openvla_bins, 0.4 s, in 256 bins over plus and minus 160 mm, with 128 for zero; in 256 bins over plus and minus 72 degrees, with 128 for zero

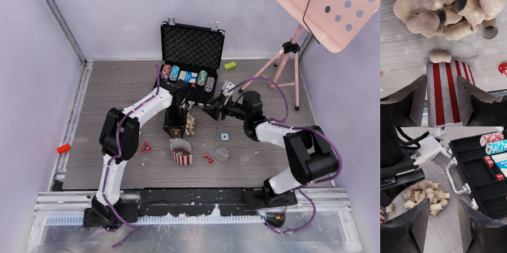R 70 -84 942, -87 -35 35, 48 -77 42, 38. L -56 32 995, 10 52 85, 99 2 -13, 41. Camera 955, 0 -47 -88

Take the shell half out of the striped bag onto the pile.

128 128 128 128 128 128 108 128 134 136 127 128 129 117
